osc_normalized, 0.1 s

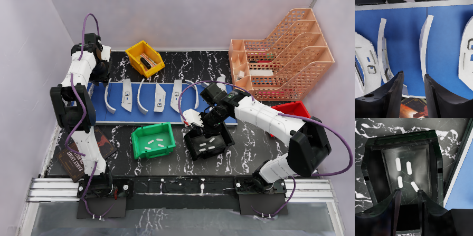R 187 -92 116, -8 45 -89, 98 20 1, 21. L 434 352 126, 35 12 -93, -7 -99 -15, 27. Camera -203 36 946, 49 -2 -87, -2 -100 1

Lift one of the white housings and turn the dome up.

[-0.006, 0.006, -0.046, -0.031, -0.011, 0.004, 0.53, 0.028, -0.014, -0.028, 0.007, -0.007, 0.008, 0.40]
